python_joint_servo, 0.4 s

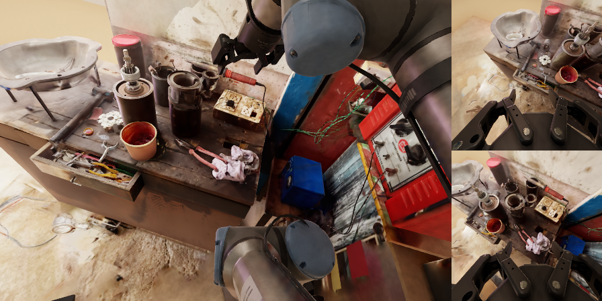R joints 77 -125 113 -105 -83 -12, 376 -225 412, 47 2 -88, 0 -100 -2, 87. L joints 67 -128 126 -120 -80 -17, 395 327 347, 55 -5 -83, -9 -100 1, 75. Camera -49 -31 666, 58 -29 -76, -28 -95 14
right.servo_j([1.341, -2.179, 1.968, -1.836, -1.444, -0.211])
right.gripper.move(0.087)
left.servo_j([1.162, -2.236, 2.205, -2.102, -1.393, -0.291])
left.gripper.move(0.075)

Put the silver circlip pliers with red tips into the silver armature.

left.servo_j([1.137, -2.236, 2.280, -2.204, -1.387, -0.290])
left.gripper.move(0.069)
